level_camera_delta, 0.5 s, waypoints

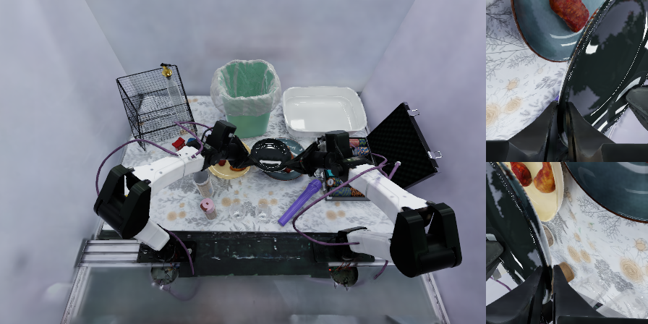R 156 708 401, -60 64 49, 47 77 -43, 5. L 24 706 415, 59 70 40, 65 -71 27, 4. Camera 848, -2 87 50, 100 2 0

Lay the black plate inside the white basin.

R498499500499500501495 L500499501500500500496
